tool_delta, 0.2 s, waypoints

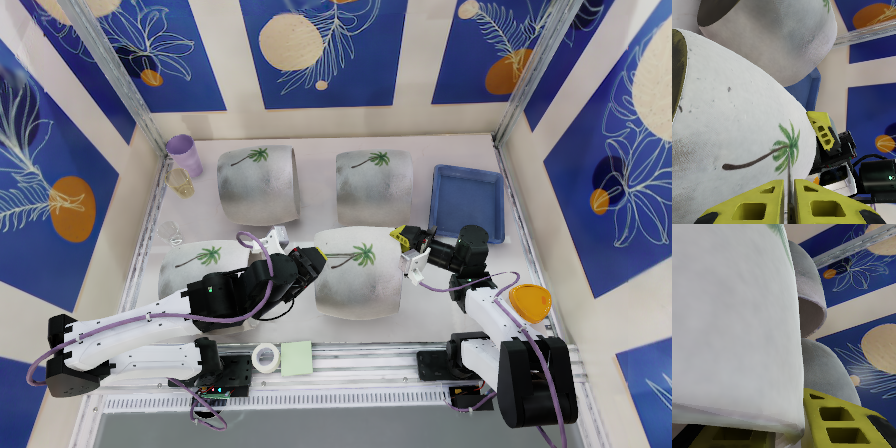R 119 785 420, -88 11 47, 10 -90 42, 10. L -49 695 326, 57 48 67, 53 -84 15, 3. Camera 988, -2 86 50, 100 2 0

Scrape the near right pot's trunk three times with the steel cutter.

R500500500500500500496 L499518502492500496497
